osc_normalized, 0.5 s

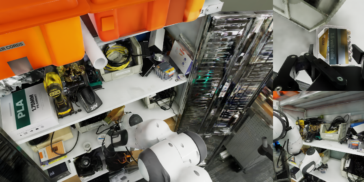R 748 50 21, 55 7 -83, 44 -87 21, 74. Camera 95 214 1150, 58 -24 -78, -37 -93 1

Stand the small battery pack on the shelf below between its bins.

[-0.006, 0.004, 0.004, 0.005, -0.005, 0.004, -0.79]
